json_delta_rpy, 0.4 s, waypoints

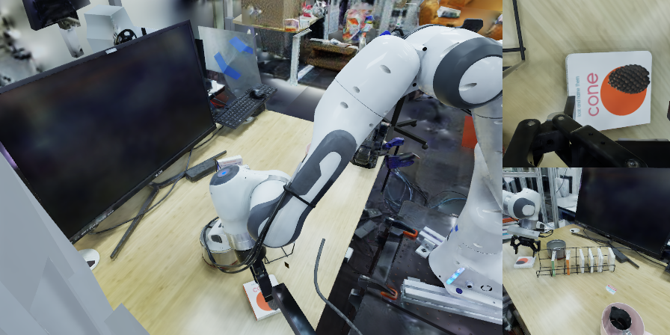R 405 344 48, -31 0 -95, -76 60 25, 84. Camera 189 731 798, 42 -65 -63, -84 -55 0

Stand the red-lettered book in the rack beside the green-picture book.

{"arm": {"position": {"x": 12.9, "y": -6.3, "z": -25.7}, "rotation": {"roll": 0.2, "pitch": -1.0, "yaw": 0.4}}}
